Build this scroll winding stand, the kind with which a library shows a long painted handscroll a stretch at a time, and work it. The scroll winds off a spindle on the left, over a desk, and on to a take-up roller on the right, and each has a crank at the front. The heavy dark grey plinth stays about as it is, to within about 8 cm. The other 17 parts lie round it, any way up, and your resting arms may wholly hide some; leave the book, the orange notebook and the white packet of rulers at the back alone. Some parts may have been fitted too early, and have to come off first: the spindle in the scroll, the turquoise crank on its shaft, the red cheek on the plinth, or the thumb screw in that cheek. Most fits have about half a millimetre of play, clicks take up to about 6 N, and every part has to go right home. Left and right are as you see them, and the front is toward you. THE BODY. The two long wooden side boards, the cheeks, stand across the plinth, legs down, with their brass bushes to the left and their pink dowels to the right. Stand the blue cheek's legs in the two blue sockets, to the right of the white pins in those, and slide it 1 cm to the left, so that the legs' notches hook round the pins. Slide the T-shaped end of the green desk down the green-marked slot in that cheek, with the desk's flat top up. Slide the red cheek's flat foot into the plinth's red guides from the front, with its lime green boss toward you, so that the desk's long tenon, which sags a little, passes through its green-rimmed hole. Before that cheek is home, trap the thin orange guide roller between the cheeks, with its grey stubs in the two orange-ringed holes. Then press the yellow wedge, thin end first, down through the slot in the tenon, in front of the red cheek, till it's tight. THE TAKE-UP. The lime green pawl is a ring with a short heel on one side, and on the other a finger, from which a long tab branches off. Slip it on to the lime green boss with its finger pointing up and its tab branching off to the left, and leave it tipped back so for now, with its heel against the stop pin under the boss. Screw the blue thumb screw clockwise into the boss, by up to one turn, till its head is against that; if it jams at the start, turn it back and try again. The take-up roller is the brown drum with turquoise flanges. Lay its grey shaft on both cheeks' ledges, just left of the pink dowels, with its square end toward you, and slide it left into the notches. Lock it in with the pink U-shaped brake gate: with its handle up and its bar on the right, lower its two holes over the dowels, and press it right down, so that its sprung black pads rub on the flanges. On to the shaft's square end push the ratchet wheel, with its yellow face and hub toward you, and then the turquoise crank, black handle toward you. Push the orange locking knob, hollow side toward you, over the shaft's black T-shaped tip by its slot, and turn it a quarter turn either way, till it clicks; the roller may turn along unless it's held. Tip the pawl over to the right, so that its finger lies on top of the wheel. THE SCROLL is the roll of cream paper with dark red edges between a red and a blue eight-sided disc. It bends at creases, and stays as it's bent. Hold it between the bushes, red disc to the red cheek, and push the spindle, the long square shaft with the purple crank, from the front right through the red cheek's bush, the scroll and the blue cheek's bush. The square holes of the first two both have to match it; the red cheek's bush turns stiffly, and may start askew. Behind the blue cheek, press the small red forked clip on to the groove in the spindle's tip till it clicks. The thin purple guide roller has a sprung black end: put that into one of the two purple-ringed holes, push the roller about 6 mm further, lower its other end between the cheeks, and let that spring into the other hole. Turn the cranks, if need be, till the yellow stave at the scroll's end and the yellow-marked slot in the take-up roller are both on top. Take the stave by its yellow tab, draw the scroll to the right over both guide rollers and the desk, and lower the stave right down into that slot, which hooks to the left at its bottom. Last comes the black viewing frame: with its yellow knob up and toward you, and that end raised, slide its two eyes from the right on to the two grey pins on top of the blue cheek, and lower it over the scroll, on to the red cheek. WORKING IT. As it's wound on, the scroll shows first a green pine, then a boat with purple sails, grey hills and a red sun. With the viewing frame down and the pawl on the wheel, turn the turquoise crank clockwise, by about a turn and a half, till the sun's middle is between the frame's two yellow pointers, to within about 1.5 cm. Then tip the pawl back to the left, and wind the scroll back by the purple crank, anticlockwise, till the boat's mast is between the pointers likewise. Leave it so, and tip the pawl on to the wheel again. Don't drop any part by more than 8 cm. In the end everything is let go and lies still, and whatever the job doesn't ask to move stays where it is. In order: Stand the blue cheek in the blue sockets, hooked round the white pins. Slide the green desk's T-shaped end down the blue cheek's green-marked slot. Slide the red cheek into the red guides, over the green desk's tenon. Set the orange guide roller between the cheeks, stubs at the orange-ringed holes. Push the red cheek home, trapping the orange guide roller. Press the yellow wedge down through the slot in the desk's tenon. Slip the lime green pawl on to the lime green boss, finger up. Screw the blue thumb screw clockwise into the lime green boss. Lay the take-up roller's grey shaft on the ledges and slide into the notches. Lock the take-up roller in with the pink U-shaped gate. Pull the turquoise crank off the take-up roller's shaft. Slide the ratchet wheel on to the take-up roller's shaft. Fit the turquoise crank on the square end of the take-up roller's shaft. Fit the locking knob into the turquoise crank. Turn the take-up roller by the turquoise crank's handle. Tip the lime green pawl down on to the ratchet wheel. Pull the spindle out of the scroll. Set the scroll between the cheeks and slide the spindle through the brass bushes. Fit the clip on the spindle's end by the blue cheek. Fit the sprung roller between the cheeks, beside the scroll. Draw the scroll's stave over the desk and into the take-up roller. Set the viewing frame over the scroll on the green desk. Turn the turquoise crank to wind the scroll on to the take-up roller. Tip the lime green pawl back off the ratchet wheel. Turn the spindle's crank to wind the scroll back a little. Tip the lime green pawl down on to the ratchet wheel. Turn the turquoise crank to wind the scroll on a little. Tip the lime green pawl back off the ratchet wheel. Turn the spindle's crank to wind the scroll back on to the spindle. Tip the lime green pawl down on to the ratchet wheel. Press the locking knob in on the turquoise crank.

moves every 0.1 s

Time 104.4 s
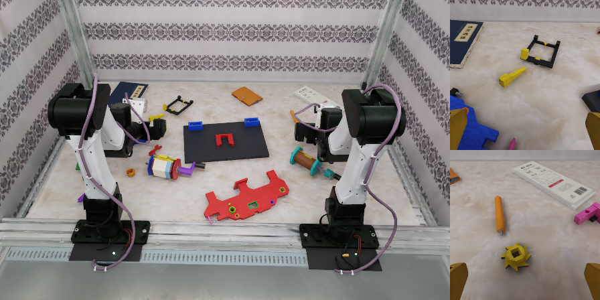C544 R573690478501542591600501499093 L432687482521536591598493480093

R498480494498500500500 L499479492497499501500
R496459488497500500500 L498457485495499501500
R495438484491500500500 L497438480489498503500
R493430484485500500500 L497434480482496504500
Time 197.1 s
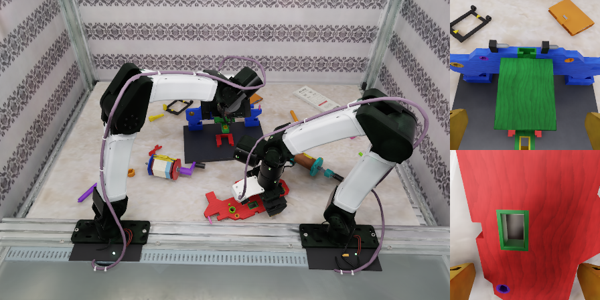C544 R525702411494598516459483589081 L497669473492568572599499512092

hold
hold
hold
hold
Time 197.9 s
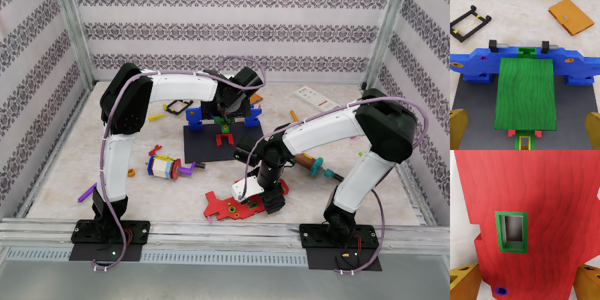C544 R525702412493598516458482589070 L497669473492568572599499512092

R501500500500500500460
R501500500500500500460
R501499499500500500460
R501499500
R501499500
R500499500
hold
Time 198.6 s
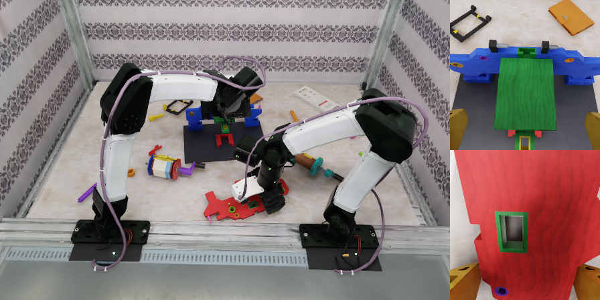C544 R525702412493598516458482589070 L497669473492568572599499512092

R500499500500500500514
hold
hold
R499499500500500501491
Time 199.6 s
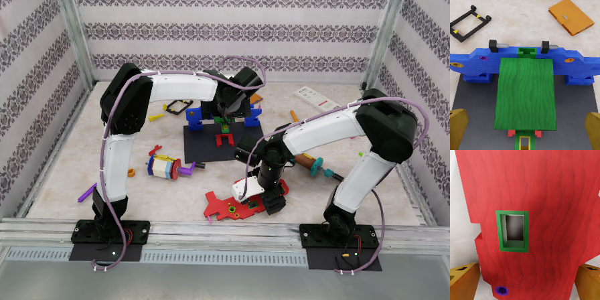C544 R525702412492598517458482589074 L497669473492568572599499512092

R499499500512500506500
R499499501510501505500
R497498503506502503500
R497499505503503501500
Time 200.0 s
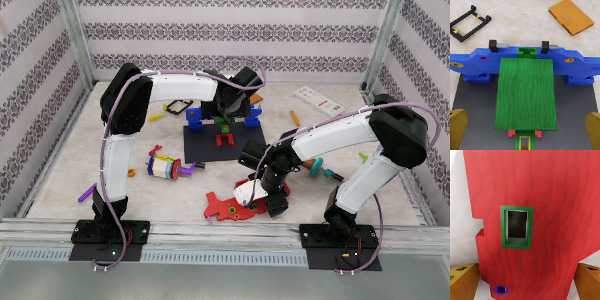C544 R526702410488597522457475587074 L497669473492568572599499512092

R497499504502503500500
R497499504502503500500
R498500504502503500500
R497500504502502500500
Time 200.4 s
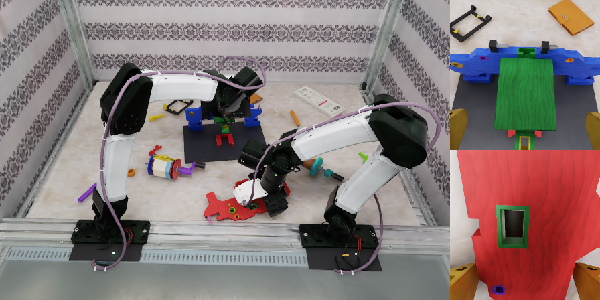C544 R526702411488597523458474587074 L497669473492568572599499512092

R497500503
R497499502
R497499502
R497499502
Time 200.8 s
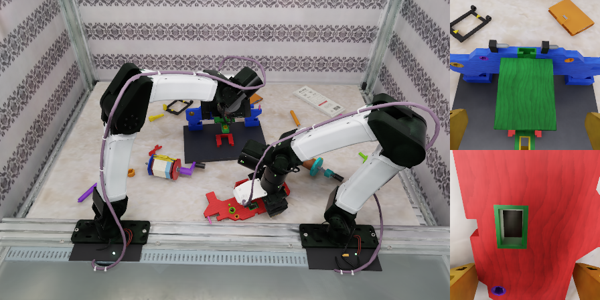C544 R526702411489596524459474587074 L497669473492568572599499512092

R497499502
R497499502501500500460
R497499501501500500460
R497499501501500501460
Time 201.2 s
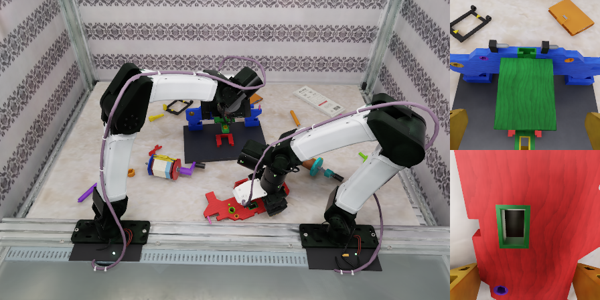C544 R526702411489596524459474587070 L497669473492568572599499512092

R497499501501500501460
R498499501501500501460
R498499501
R498499501
R498499501
R498499501
R498499501
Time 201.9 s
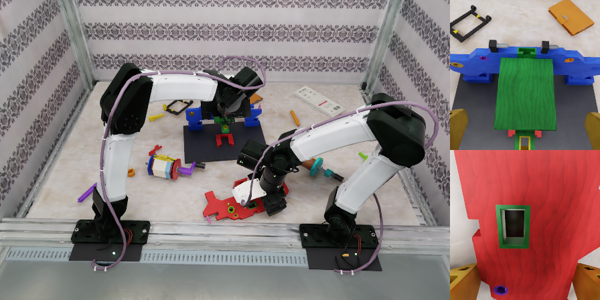C544 R525702412488596525459472587070 L497669473492568572599499512092

hold
hold
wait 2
R501498499 L489494496503507499500
R501496499 L478487492506514498500
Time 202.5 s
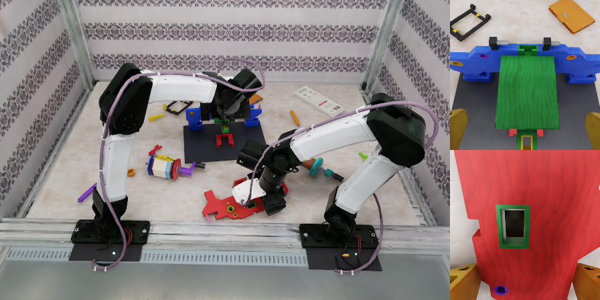C544 R525702412488596526459472587070 L495672472493569572600501509092

R501494499 L469478489509520496500
R501492499 L472461494512524492500
R501489499 L475456500514525490500
R501489499 L477462499514527491500
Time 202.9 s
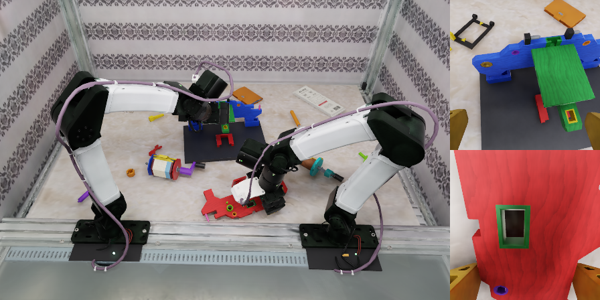C544 R524701412488596526459471587070 L481666466510564576599497489092

R502488498 L478470496514528493500
R502488498 L479473493514529493500
R503488498 L480473492514530493500
R503488498 L482472491514531493500
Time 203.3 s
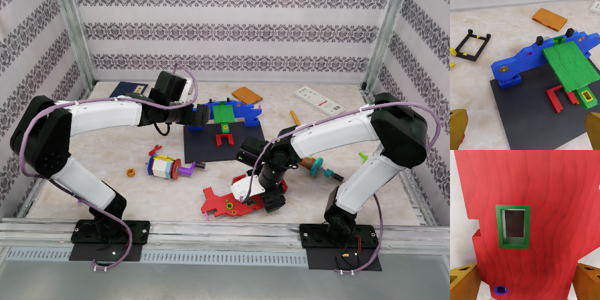C544 R524699412488596526459471587070 L468663463530557577595494468092

R503488498 L483475490515531493500
R502488498 L485479487515532494500
R502484498 L487482485514532494500
R502481498 L489482484514532494500
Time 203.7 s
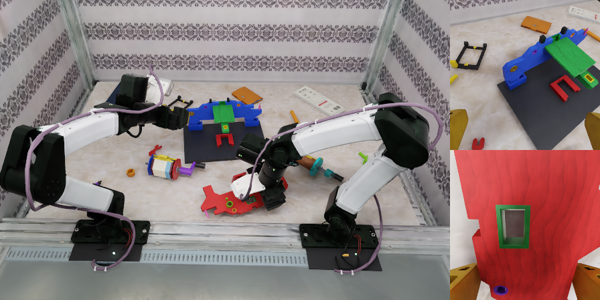C544 R524696412488596526459472587070 L457661461548549573586492449092

R501475501500503502490 L490483483515532494500
R499472503502507504490 L490485481515532494500
R498475505504513507490 L489487480515532495500
R498479507506518510490 L488488478516532495500
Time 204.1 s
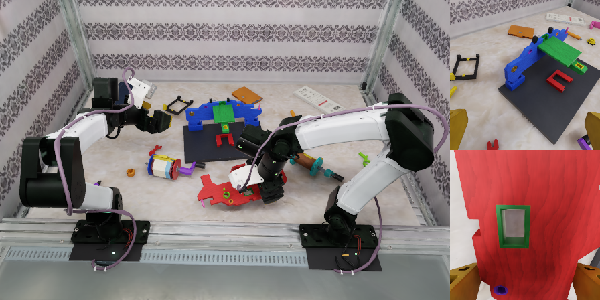C544 R522690413485595529467468589070 L448660459563540566574495433092

R497482509507521512490 L487493476514532495500
R495482512508523514490 L487497475511532494500
R492483514508524517490 L496492479509526494500
R489482516509524519490 L504484484509519494500
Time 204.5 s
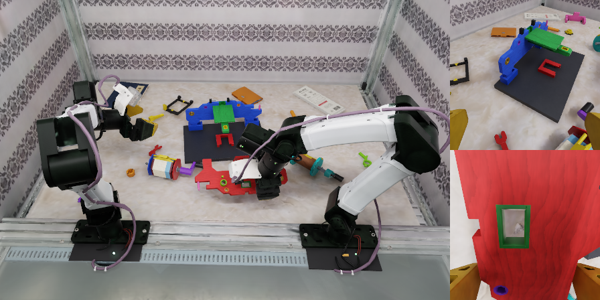C544 R521686415481591537489460591070 L442663455577536553558498418092

R488482517509524521490 L510482486508513495500
R488483517509524521490 L507484490505509495500
R489485517509523522490 L504485494504506496500
R490486517508523522490 L503485496503505496500
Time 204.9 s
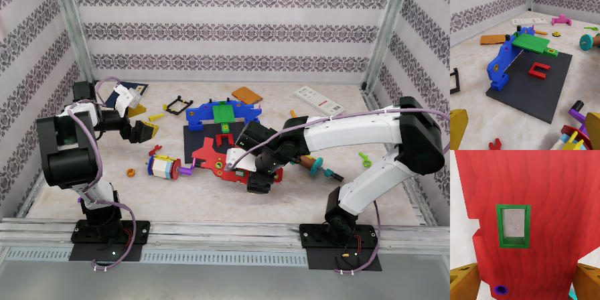C544 R517682419475584547515455588070 L444661453581533549551501414092

R490486517508523523490 L502488497502503496500
R488484517508523524490 L501493498500502496500
R488483517508523525490 L501498498
R488483517508522525490
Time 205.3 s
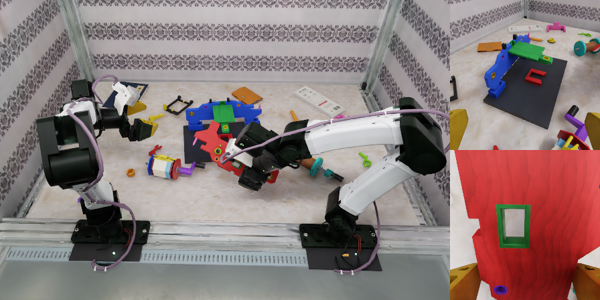C544 R514680422470577557540456580070 L444658452583529547549501413092

R489483518508522526490
R489483518507522526490
R489483518507522527490
R489482518507521528490
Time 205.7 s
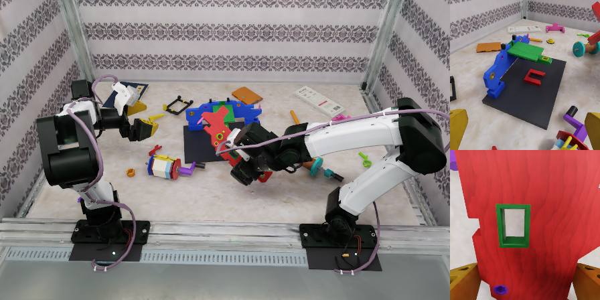C544 R511677426467568565563465569070 L444658452583529547549500413092

R489484517506521528490
R489486517506520527490
R489486517506520528490
R490487517506520528490
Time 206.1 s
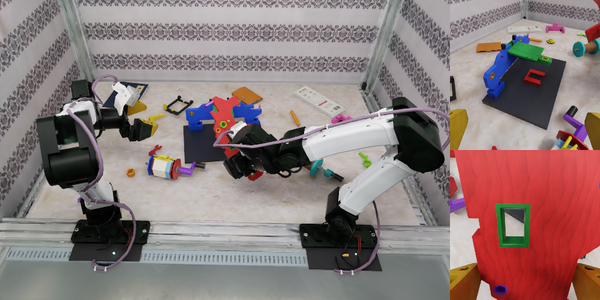C544 R508675429464558573580480556070 L444658452583529547549500413092

R490487517505519528490
R490486517505519529490
R490486517505518529490
R492486516505518530490
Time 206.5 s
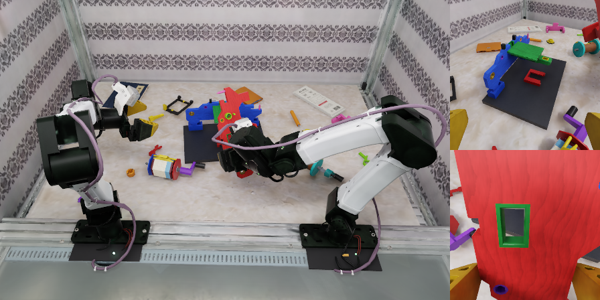C544 R505673433464549579591499542070 L444658452583529547549500413092

R492486516505518530490
R492486515504518531490
R492486515504517531490
R493487514504516531490
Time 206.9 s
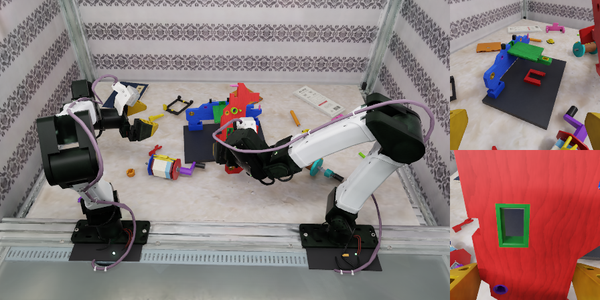C544 R501671436464539585593523529070 L444658452583529547549500413092

R494487514504516531490
R495487514504516531490
R495487514504515531490
R496488514504515531490
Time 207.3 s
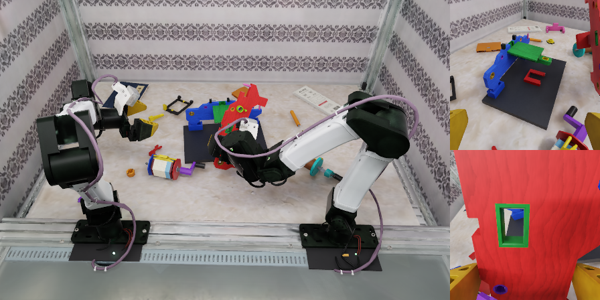C544 R498670440467530589587546517070 L444658452583529547549500413092

R497488514504514531490
R497489514503514532490
R498488513503513531490
R499488513503513529490
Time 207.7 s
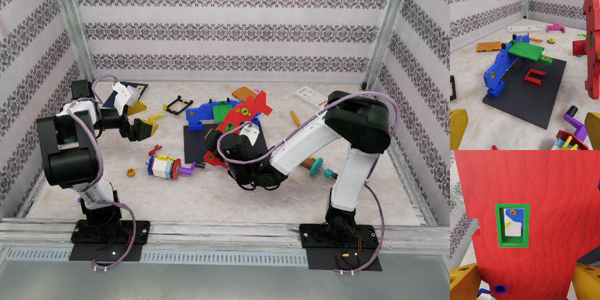C544 R496670442470521593574567509070 L444659452583529547549500413092

R499487512503511527490
R499486511503510525490
R498485511503509523490
R498485511503509522490
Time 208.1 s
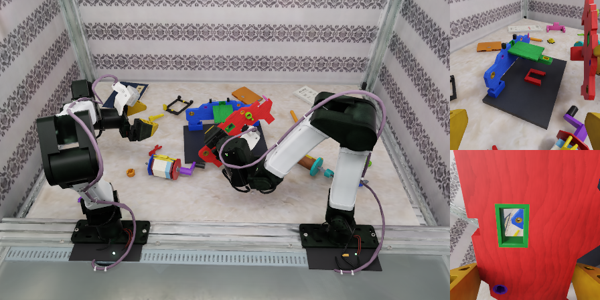C544 R494670444472516595560580504070 L444659452583529547549500413092

R497486511503509521490
R498487511503509520490
R499488511503508520490
R499489511503508520490
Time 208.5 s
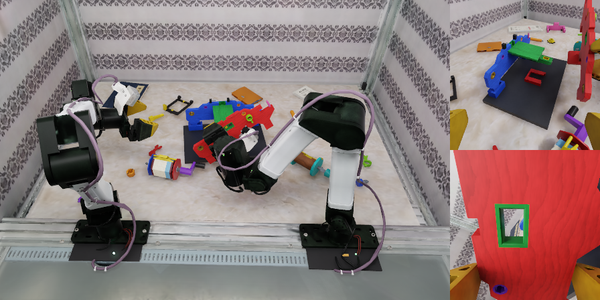C544 R493669445476511596546589502070 L444659452583529547549500413092

R500489511503508519490
R499490511502508519490
R500490511502507519490
R500491511502507519490
